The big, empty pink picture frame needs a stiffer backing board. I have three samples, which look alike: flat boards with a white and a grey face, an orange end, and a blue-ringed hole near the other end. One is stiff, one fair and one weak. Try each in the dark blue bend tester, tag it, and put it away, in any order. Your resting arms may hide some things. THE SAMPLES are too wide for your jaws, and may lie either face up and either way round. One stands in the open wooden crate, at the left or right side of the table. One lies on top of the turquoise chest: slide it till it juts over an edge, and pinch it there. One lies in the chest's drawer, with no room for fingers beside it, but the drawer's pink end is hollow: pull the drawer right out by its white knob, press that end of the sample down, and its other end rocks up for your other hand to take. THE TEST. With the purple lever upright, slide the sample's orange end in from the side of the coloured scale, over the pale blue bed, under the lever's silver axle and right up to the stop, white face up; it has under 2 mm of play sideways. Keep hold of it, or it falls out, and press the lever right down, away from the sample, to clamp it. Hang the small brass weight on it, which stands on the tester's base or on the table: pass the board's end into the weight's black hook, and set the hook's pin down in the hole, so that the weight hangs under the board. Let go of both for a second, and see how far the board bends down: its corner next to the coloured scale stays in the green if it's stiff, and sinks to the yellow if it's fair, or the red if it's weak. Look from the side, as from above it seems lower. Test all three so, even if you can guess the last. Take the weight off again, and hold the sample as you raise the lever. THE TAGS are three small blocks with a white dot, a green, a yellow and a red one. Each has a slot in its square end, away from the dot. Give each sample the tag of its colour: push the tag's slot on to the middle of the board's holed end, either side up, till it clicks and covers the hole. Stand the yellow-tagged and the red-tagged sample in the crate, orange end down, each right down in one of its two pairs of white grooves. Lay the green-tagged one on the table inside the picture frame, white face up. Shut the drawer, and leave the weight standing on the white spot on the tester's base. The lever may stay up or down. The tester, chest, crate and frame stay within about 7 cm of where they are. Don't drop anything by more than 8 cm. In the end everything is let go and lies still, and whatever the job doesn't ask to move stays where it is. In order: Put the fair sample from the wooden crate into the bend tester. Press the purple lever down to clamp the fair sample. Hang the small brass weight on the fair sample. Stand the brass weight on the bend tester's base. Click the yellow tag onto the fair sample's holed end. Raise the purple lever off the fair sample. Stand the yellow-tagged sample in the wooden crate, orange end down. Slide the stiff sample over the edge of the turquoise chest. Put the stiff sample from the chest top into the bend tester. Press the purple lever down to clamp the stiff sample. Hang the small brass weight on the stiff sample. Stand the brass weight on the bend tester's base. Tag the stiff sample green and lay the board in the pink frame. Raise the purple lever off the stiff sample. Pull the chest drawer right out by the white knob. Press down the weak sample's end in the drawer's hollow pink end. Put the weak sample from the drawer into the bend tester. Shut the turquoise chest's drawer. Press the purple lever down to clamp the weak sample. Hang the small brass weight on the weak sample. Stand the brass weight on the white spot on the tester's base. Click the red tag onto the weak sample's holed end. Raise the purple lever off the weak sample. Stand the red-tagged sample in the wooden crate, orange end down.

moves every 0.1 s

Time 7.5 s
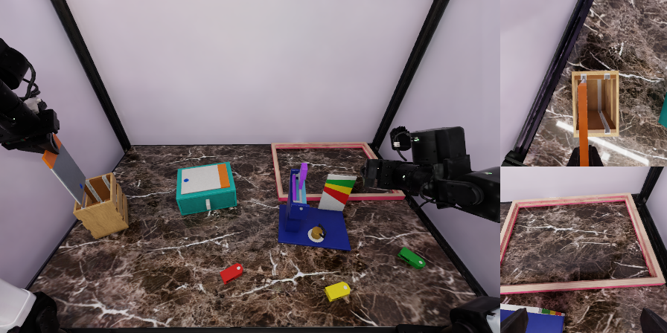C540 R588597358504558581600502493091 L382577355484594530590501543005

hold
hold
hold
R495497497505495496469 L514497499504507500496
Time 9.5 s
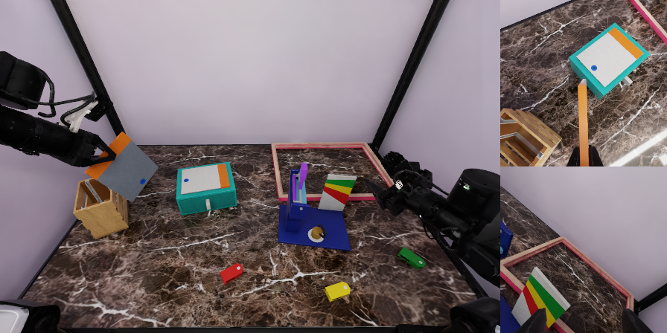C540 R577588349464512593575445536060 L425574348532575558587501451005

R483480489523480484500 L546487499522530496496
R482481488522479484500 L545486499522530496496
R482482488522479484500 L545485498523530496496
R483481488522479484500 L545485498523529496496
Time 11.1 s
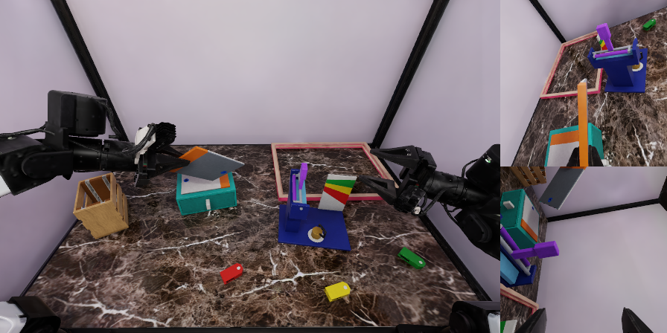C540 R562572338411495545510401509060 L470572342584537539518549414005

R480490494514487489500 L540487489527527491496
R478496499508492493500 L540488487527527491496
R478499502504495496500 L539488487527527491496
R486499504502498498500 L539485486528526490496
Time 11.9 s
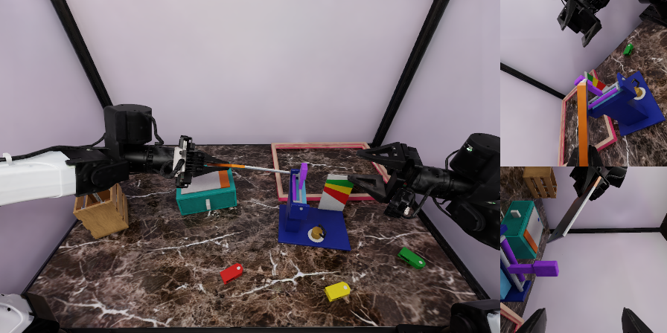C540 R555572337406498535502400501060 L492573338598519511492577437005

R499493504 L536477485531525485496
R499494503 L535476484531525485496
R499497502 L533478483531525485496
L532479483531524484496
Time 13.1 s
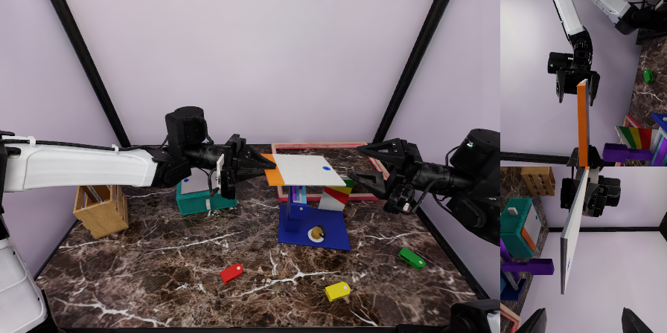C540 R554570338407498536502400500060 L515571332596501474496599486005

L507492492512510492496
L507494492511510493496
L507495492511510493496
L506496492511509493496
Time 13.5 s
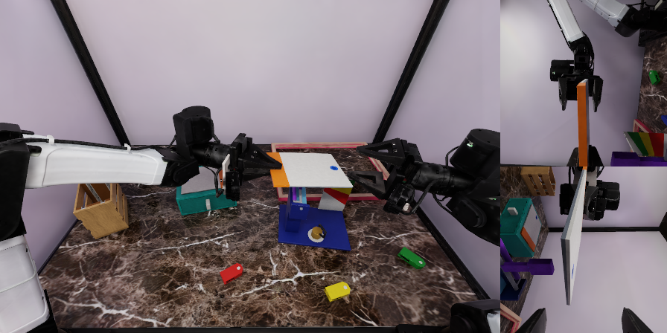C540 R554570338407498536502400500060 L518571332595499468499600493005

L504496492510508494496
L501495492508507495496
L499494493506506496496
L498493494505505496496
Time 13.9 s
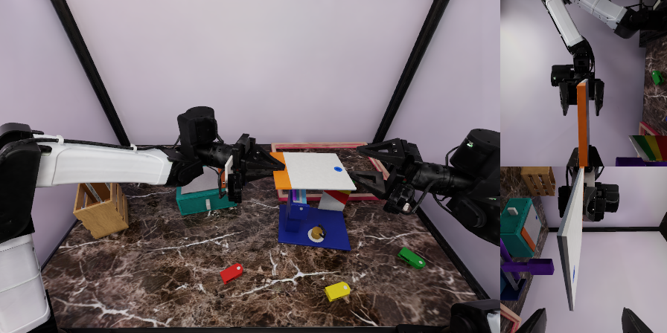C540 R554570338407498536502400500060 L519571332594498466501600497005

L498495494504504497496
L498495494504504497496
L498496495503504497496
L499497497502503498496
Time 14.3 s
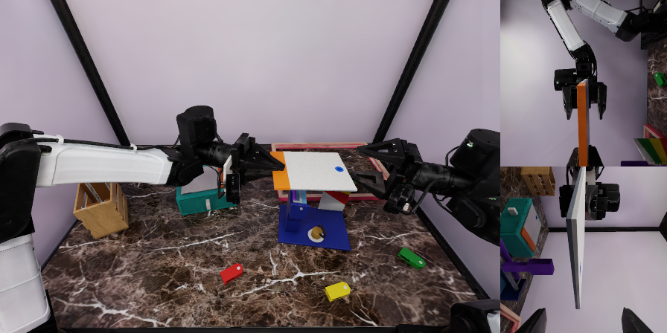C540 R554570338407498536502400500060 L519570330593497463503600500005

L499498498
hold
hold
hold
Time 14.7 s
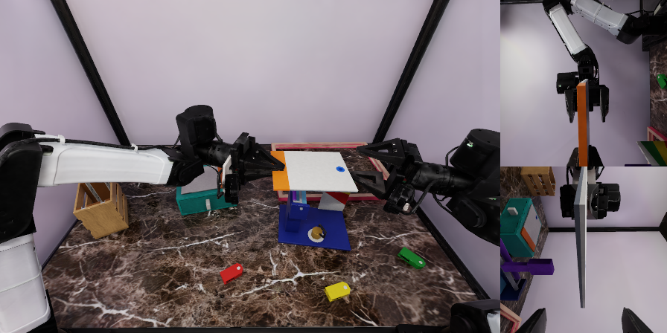C540 R554570338407498536502400500060 L519570330592496461504600501005

hold
R493499502
R486499503
R482499505501501501500
R484499507501503501500
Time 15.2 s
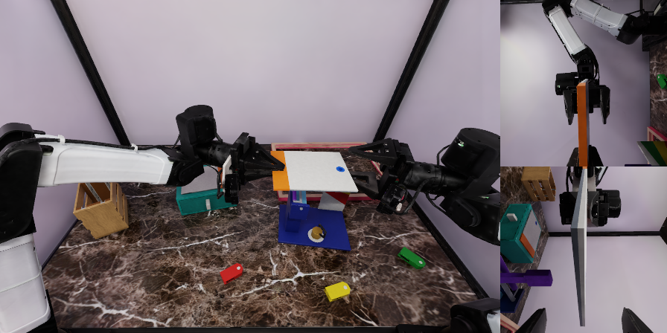C540 R550570337406499533502400500060 L519570330592496461504600501005

R489499508501505501500
R494498508501505501500
R495497507501504501500
R495497507500503501500
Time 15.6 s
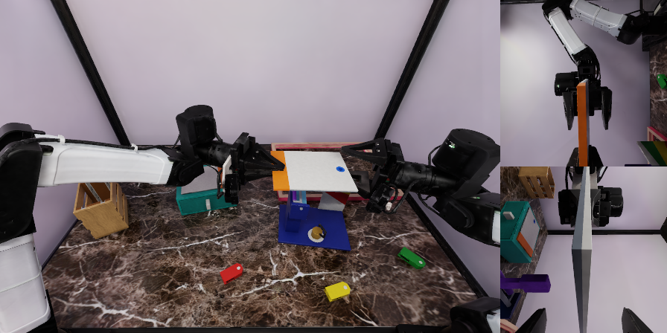C540 R547571338407498536502400500060 L519570330592496461504600501005

R493497506
R493497506
R493498505
R496498505
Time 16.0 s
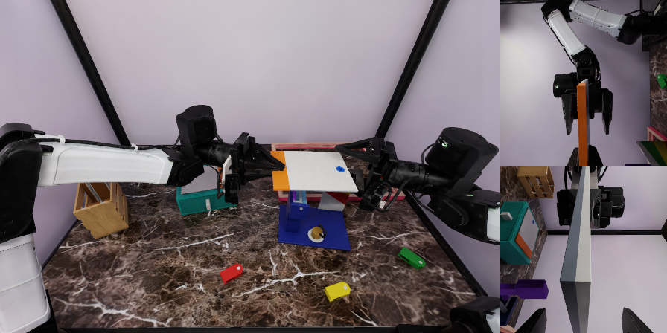C540 R544571339407498536502400500060 L519570330592496461504600501005

R498498504
R501497504
R501497503
R501498502
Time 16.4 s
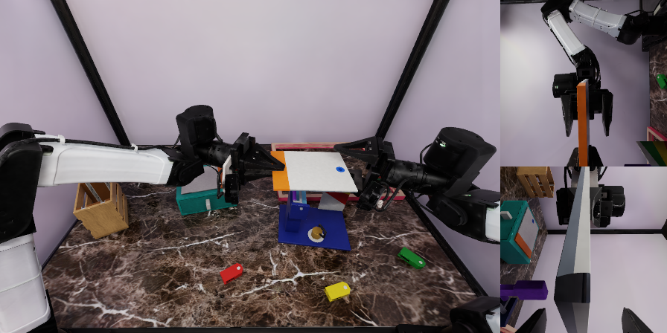C540 R544570340407498536502400500060 L519570330592497461504600501005

R501498502
R501498502
hold
hold
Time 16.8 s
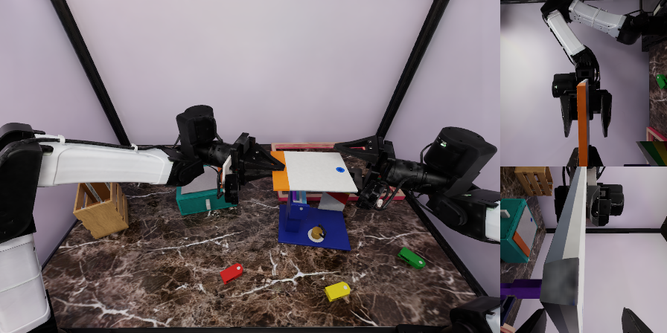C540 R544570340407498537502400499060 L519570330592497461504600501005

hold
hold
R500500500500501500460
R500500500500501500460
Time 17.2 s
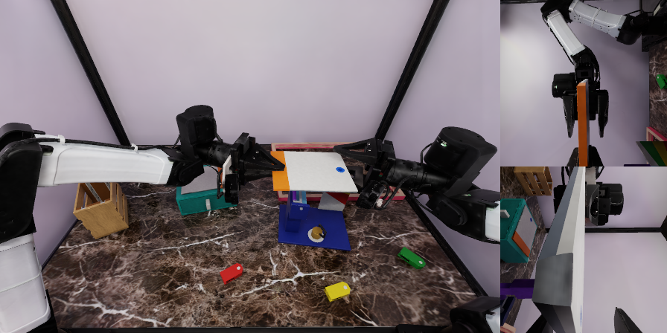C540 R544570340407498537502400500034 L519570330592497461504600501005

R500500500500501500460
R500500499500500500479
R500500498500500500484
R500500498
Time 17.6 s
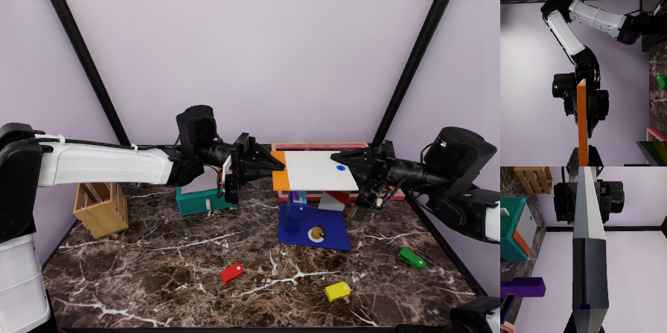C540 R544570341408498538502400500005 L519570330592497461504600501005

R500500498
hold
hold
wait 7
L500502500500500500540
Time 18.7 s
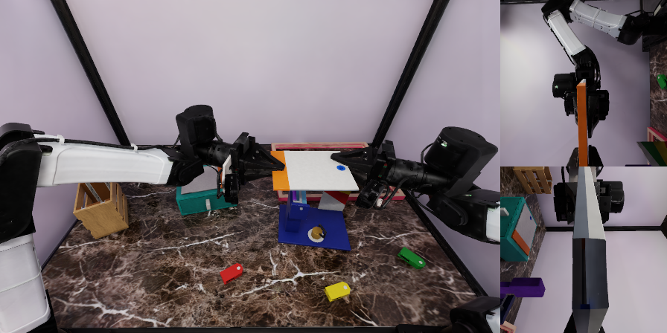C540 R544570340408498538502400500005 L519570330592496461504600501008

L500501500500500500540
L500501500500500500533
R499503500
R499504501
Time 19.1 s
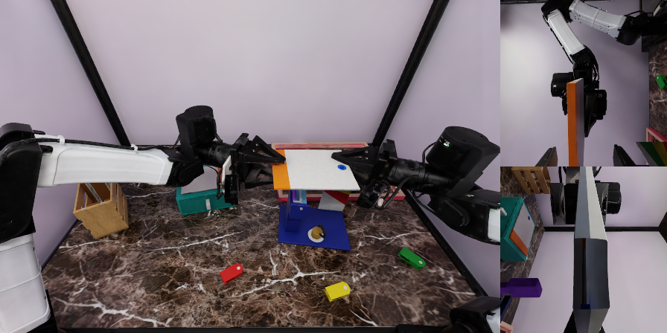C540 R544569340408497538503400499005 L519570330592497461504600500044

R499504501
R500504501
R500504501 L487500507500499500500
R500504502 L473501512
R500503502 L461502516500499501500
R500502501 L461496515
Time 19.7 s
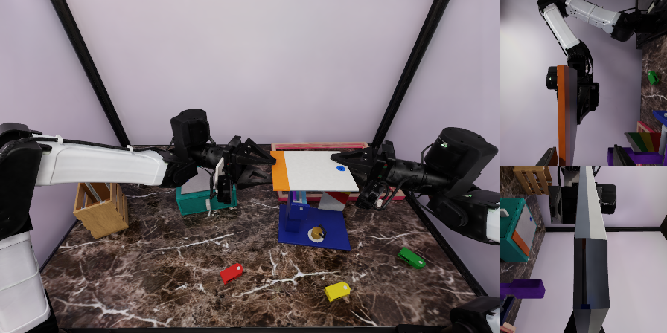C540 R544570340408498538502400500005 L513574334594498465501600498044

R512491502 L469490510499498497500
R524481503500502500496 L479491503496497496500
R532474504 L485495501493496496500
R537482505500503500496 L493494501491493495495
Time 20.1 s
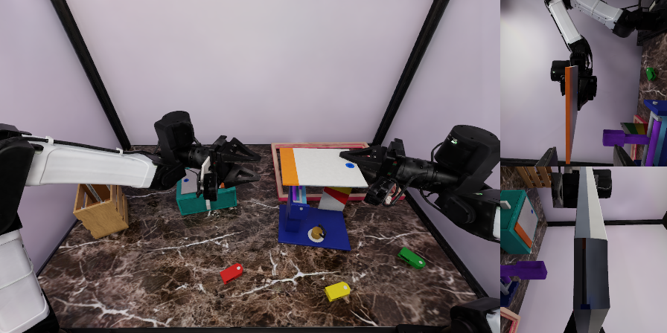C540 R551568342409498542502400501005 L507574335595495468503600493043

R536493503500501500496 L499490500490491493495
R537510503498501499496 L504488499489489493500
R526512501 L504486498492492493500
R523521499498499499496 L506485499491491493500
